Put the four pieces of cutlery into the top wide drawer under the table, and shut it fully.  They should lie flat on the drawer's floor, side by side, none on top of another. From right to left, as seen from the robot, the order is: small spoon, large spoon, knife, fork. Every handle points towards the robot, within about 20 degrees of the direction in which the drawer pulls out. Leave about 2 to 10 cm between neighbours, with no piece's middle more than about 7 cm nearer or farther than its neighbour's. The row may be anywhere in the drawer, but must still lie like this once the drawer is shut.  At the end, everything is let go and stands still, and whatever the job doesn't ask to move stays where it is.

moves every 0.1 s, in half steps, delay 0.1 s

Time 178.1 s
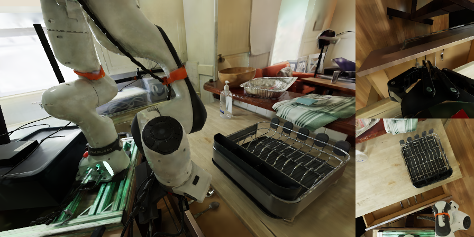C525 R489614331501593536478465591006e446454356

R478566419525522486500
R488586439521516492500
R495602453516512500500
R501612468512506503500
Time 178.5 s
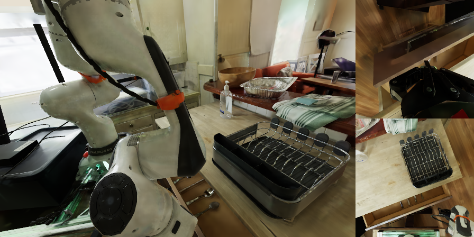C525 R486620320514587547485455588001e452461345

R506618478510504505500
R510618481509504507499
R508616481507504507499
R506614477508504505499
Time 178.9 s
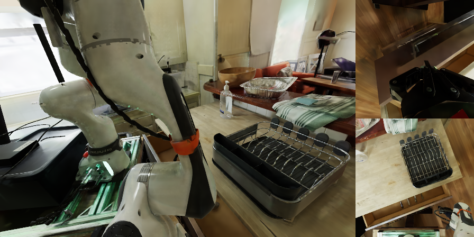C525 R488634318514585551488450586001e461473335

R504614476508506505499
R504614476508506505499
R502614476508506505499
R514600485506504505499
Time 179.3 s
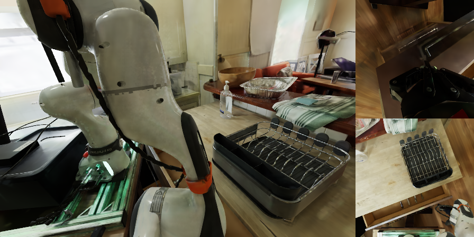C525 R490649316514583554491447584001e467486328

R523586494506504505499
R528560501e514558477
R528538505
R524522504
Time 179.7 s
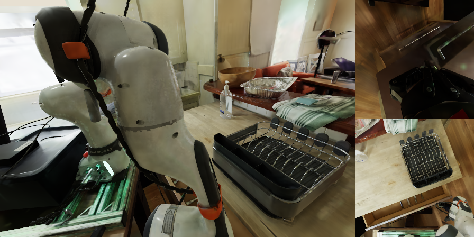C525 R494659317514582556491445583001e471496324

R524512504500504504499
R529510509500504504499
R533510511500504504499
R537510514500504504499
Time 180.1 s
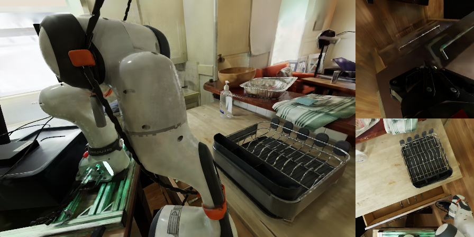C525 R497660318514581557491444582001e472498324

R539512514499504506499
R544512518501506506499
R550512521503506506499
R564512528511508507499
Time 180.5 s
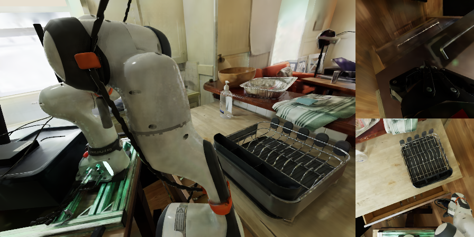C525 R502661320515580558491443582001e472499325

R575512536520510506499
R584510542525512507499
R592510545531512507499
R592510545531512507499
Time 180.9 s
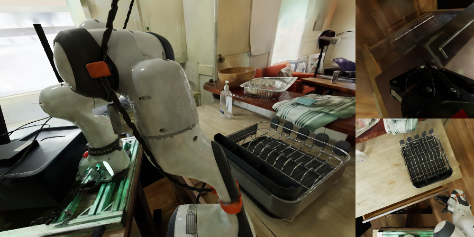C525 R511661325517575564495436576001e474503325

R584510540531510507499
R565512531525508507499
R552512523520506506499
R537514516515506508499
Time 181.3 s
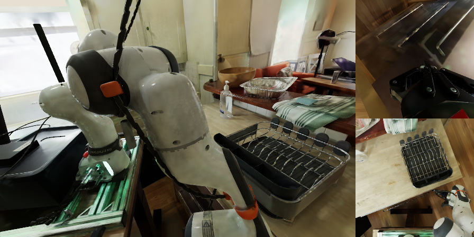C525 R524660332520565573497425567001e476510324

R527514511511506507499
R519514508509506509499
R512514505507504509499
R510514505505504509499
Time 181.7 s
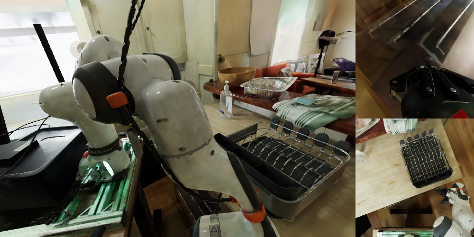C525 R529660334521561577498422562001e477514324

R510514505503504506499
R512514505501502506499
R515512508501502508499
R515512508501504508499
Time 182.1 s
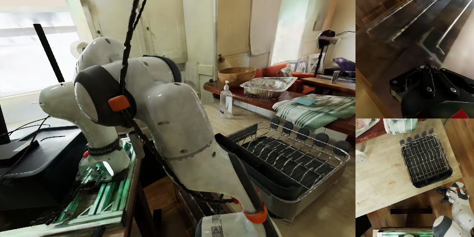C525 R531660335521560577498421561001e477515324

R511512507501502508499
R506512505501502508499
R502514502501502508499
R498514502499502508499
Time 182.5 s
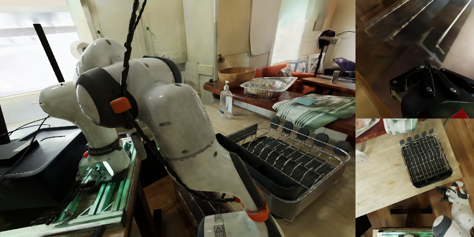C525 R533660336521559578498421561001e477515324

R496514502499502508499
R496512502499500506499
R496512502
R496510502
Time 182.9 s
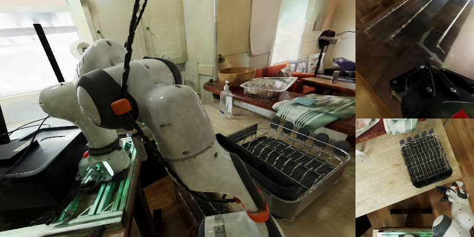C525 R533661336521559578501420561001e477516324

R496506500
R496504500
R496502500
R496502500
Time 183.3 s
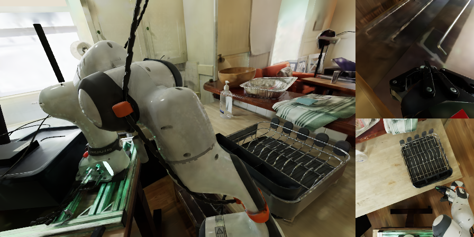C525 R533661336520559578501420560001e477517324

R496502500
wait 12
R502498502
R510498505
R512498505
R515498508
R519498508
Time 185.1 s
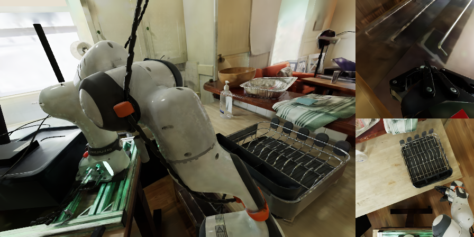C525 R533662336520560577501421561001e478517324

R525496511
R529496513
R535496515
R539496516
R543496516
R545494516
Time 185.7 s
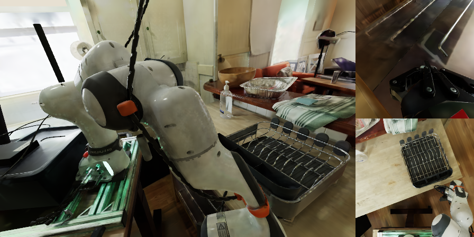C525 R534662337519561577501421562001e478517325

R545494516
R547494517
R550494519
R556494522
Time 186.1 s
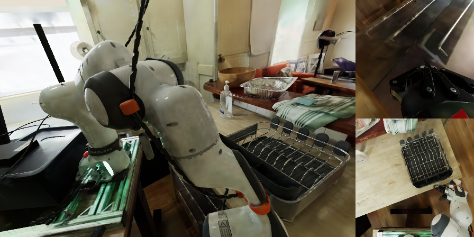C525 R534662338518561577502422562001e479517325

R560494524
R500500500500500500499
hold
hold
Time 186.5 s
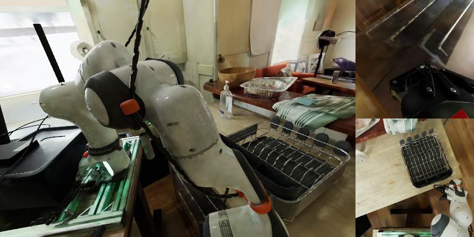C525 R534662338517562577502422562001e479517325

hold
R479500486
R459500472
R442492460500500500514
R432480453500500500508
R429444447500498502540
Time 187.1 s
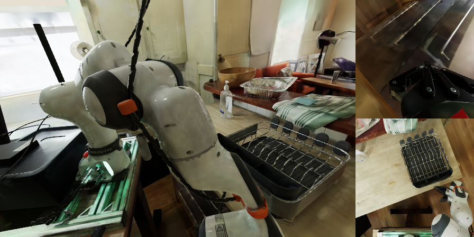C525 R529664334517563576504423563007e478516325

R429408445499498506536
R429378445497498510540
R431360447497498512540
R449386469499500510540
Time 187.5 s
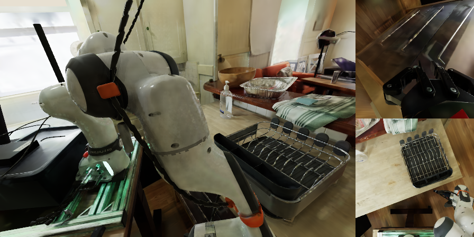C525 R519657324514566574506425566034e475510323

R467420491501500506540
R479454508504500502540
R484478515504500502531
R489486513504500502522
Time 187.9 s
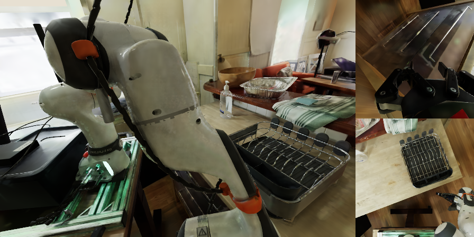C525 R515647321512568573508426567071e472499324

R493486509504500502513
R498486504
R500486502
R500488500
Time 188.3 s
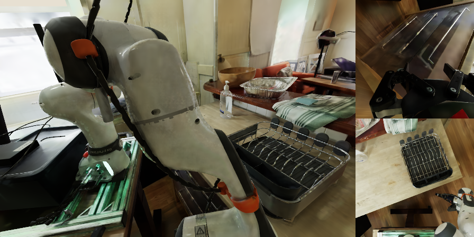C525 R514646322512567574509426566088e472499325

R500492498
hold
hold
hold
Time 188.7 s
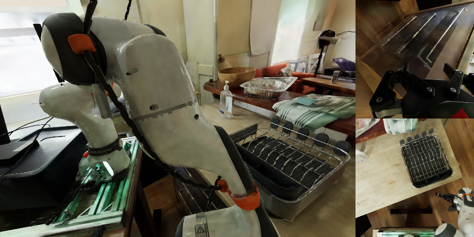C525 R514644322512566574509425566088e472498325

R498504500
hold
hold
hold
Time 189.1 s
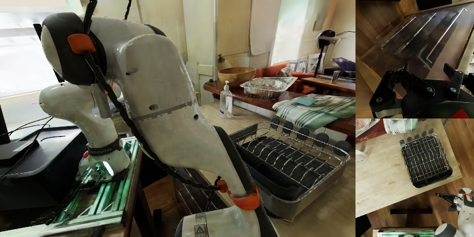C525 R514645322511566574509425566088e472498325

hold
hold
hold
hold
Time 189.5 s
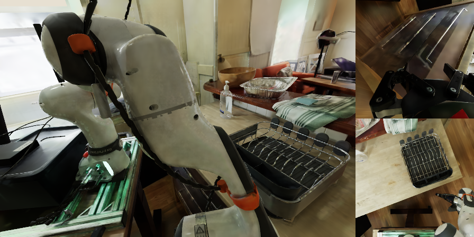C525 R514645322511566574509425566088e472498325

hold
hold
hold
hold
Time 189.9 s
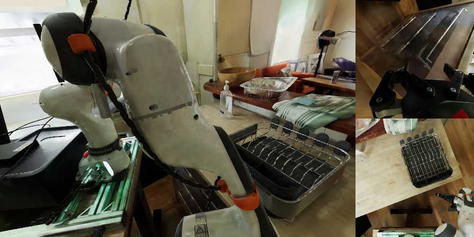C525 R514645322511566574509425566088e472498325

hold
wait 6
R504502498
R502502498
done
